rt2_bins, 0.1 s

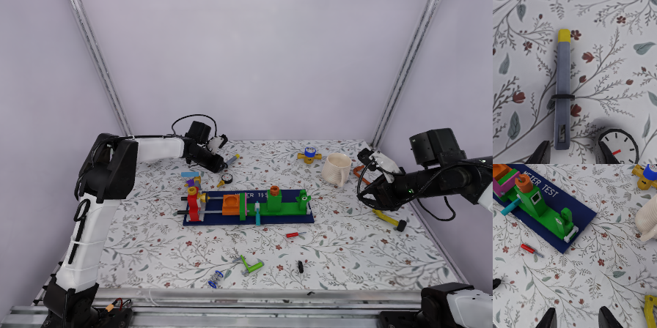R 249 -290 205, 50 44 -74, 66 -75 0, 33. L 540 137 57, 51 -38 -77, -59 -81 0, 36. Camera -173 6 660, 77 2 -64, 1 -100 -2

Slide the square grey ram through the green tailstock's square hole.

0 128 128 128 128 128 128 163 128 128 128 128 128 128 152
